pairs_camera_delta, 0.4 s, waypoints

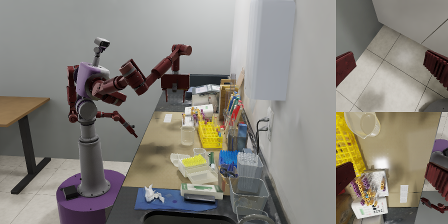R 43 -71 1741, 1 94 35, -99 -4 13, 92. L -319 212 2804, 51 67 55, 46 33 -83, 92. Base. Head -42 33. Camera 762, 0 -94 -34

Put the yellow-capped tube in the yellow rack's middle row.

R: position x=+0 y=+0 z=+0 | L: position x=+0 y=+0 z=+0 rotation rx=+0.0 ry=-0.1 rz=-0.1 | base forward=+20 left=+1 turn_left=+2.0 | head pan=+0.0 tilt=-0.1
